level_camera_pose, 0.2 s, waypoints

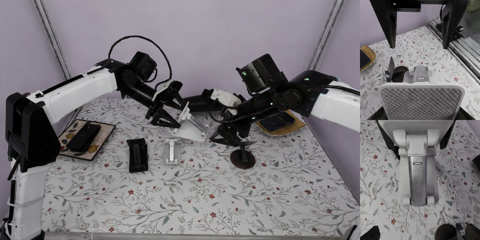R 105 404 449, -56 74 38, 39 -16 90, 94. L -4 403 490, 85 44 -29, -39 14 -91, 65. Camera 668, -1 65 76, 100 1 0
R526601362444574538539484590094 L499601373585544471461514409065

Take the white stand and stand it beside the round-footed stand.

R519609366443574536538485591094 L499601373585545471462515409024
